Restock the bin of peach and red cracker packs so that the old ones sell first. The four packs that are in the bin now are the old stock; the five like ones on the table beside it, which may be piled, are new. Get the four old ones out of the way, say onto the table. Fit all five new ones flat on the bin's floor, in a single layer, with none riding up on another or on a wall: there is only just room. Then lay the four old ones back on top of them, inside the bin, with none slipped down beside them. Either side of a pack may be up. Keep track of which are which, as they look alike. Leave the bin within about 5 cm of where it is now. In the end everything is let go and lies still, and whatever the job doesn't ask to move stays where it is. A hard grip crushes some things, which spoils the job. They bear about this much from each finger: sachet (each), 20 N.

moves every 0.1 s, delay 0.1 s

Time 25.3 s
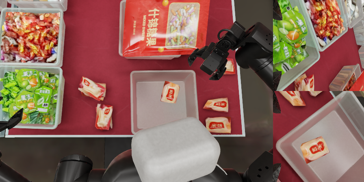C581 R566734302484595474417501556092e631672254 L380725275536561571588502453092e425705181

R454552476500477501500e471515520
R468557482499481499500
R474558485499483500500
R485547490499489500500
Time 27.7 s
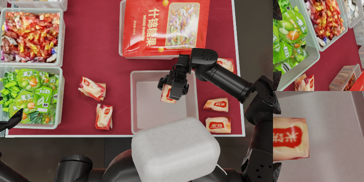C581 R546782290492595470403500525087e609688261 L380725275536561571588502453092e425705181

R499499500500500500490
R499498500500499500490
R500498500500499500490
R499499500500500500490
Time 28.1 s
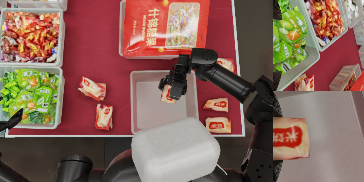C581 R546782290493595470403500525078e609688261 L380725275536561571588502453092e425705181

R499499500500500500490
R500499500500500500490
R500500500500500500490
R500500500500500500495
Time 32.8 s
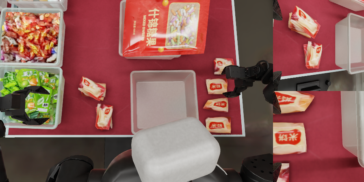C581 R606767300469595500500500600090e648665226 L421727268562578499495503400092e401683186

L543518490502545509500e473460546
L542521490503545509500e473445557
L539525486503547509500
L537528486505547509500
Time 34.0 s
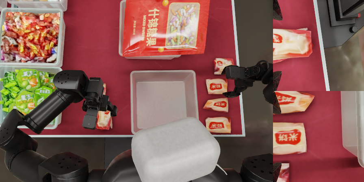C581 R606767300469595500500500600090e648665226 L464761260495595469402501518092e406689233

Le498494504
L497500501
hold
hold
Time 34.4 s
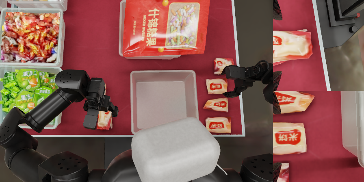C581 R606767300469595500500500600090e648665226 L464761261495595469402501518092e407689234

L499512498500498500500
L499524497500496500500
L500532495499495500500
L502534496499495500500e503502502
L501525497e501498506
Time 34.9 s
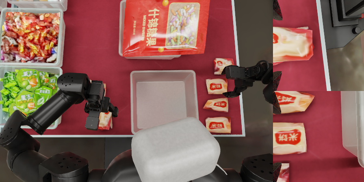C581 R606767300469595500500500600090e648665226 L464771260497595470401501512092e408691232

L497516499
L499507500500500500495
L502501499500500500495
L502499499500500500495
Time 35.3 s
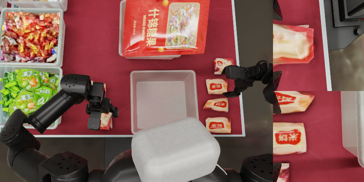C581 R606767300469595500500500600090e648665226 L463777260497595469401500511091e408690234

L501499499500500500490e497493506
L501499499500500500490e496491507
L498499501500501500490
L500499500500501500490
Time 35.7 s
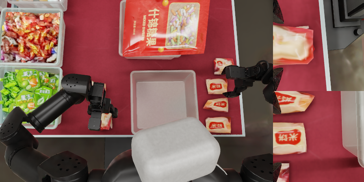C581 R606767300469595500500500600090e648665226 L463776259496595469401500511079e407689235

L501500501500500500490
L502500500500500499490
L501500500500500499490
L499500500500500500490
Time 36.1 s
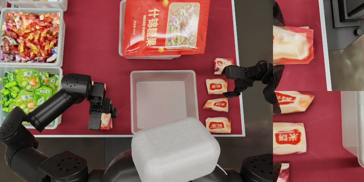C581 R606767300469595500500500600090e648665226 L464776260497595469401501511070e407689235

L498500500500500501490
L499500499500500500490
L499500499500500500490
L499500500500500500495
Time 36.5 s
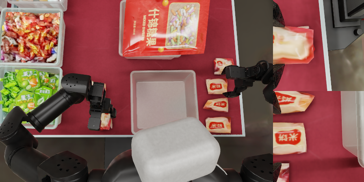C581 R606767300469595500500500600090e648665226 L464776260497595469401500511067e407688235

L500500500500500500495
L500500500500500500495
L500487500500498500505
L500473500500496500500
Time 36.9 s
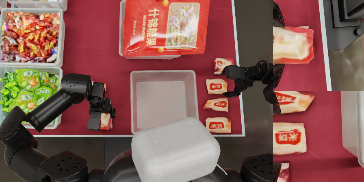C581 R606767300469595500500500600090e648665226 L463775259497595469401500511066e406687235

L507454504501488498500
L515441507501479497500
L530444513501473497500
L543452517502471497500
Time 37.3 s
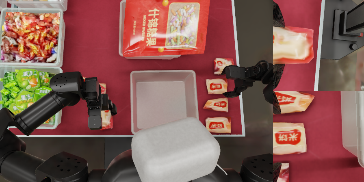C581 R606767300469595500500500600090e648665226 L468757261507595469401502486066e401681232

L556465518502469496500
L564476520503467495500e516517512
L570487519503466495500e527529517
L570492519503466495500
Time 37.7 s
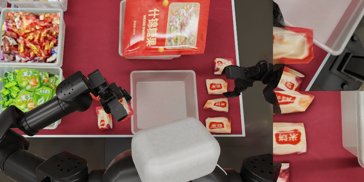C581 R606767300469595500500500600090e648665226 L490745271523595480420507440066e405684235

L573495517503467495500
L574497516503468495500
L575499514503470496500
L573501514502471497500e585512541
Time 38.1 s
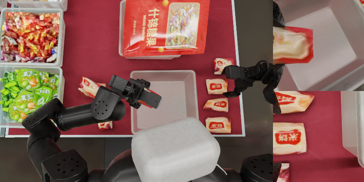C581 R606767300469595500500500600090e648665226 L517744282533594502462515409066e427699245

L569503513502476498500e583500538
L562505515503480500500
L546505512502486500500
L532508504499491500500
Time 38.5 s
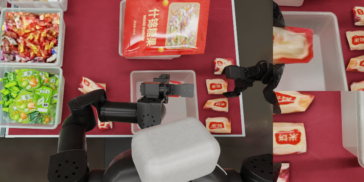C581 R606767299469595500500500600090e648665226 L541745290532593517496520402066e457703256

L515504504500495500500
L506500501
hold
hold
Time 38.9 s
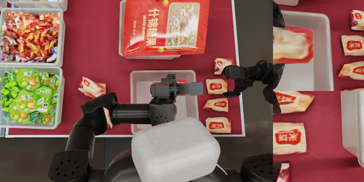C581 R606767299469595500500500600090e648665226 L547746291531593519501519402066e467707251

hold
L505513501
L509527501500500500500
L511549500499501500500
L511563503499501499500
L506561502
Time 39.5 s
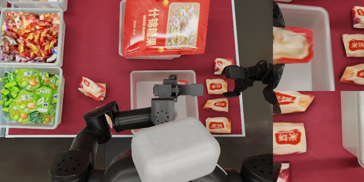C581 R606767299469595500500500600090e648665226 L551760294531593520500522402066e469711244

L501551504
L500532505
L498520502
L501507499500500500514
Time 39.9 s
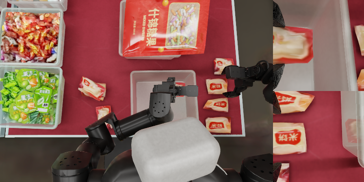C581 R606767299469595500500500600090e648665226 L552778295532593519500520402067e471716235

L500502495499500500510e496498506
L500501496499500500506e496498507
L499498502
hold
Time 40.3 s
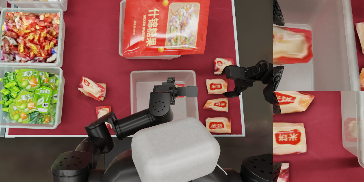C581 R606767299469595500500500600090e648665226 L552779294532593518500519402076e470715236

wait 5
L499487498
L499475496500501500500
L487458499500504500500
L472449501499506500500
